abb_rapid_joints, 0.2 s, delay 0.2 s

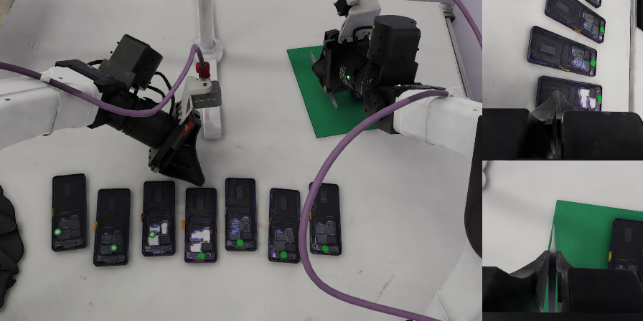R joints 4 111 63 17 -15 -6, 508 -224 80, 81 32 -50, 35 -94 -4, 8. L joints -28 119 77 -26 59 26, 291 -9 60, -24 -84 -48, -83 -7 55, 0. Camera -2 4 722, 44 -11 -89, -2 -99 11
T_ROB_R: MoveAbsJ [4.4,111.4,63.3,16.8,-14.6,-5.6], vmax, fine, tool0;
T_ROB_R: g_MoveTo 8.0;
T_ROB_L: MoveAbsJ [-28.5,119.2,76.6,-25.8,58.6,26.1], vmax, fine, tool0;
T_ROB_L: g_MoveTo 0.0;

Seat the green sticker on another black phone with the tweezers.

T_ROB_R: MoveAbsJ [2.7,118.5,66.0,23.4,-12.2,-7.1], vmax, fine, tool0;
T_ROB_R: g_MoveTo 0.0;
